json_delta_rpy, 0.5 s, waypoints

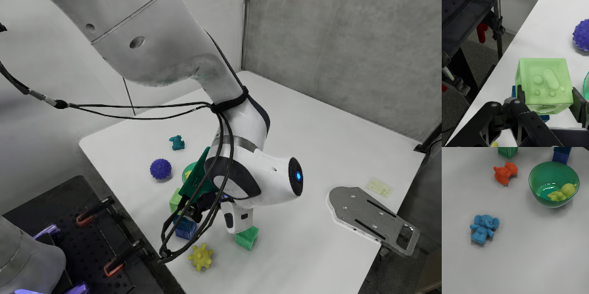R 374 -103 176, -25 68 -69, 92 39 5, 51. Camera 191 -414 706, 52 52 -68, 71 -70 1

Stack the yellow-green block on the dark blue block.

{"arm": {"position": {"x": -4.2, "y": -2.7, "z": -25.2}, "rotation": {"roll": 0.7, "pitch": -2.1, "yaw": -3.8}, "grip": 0.12}}
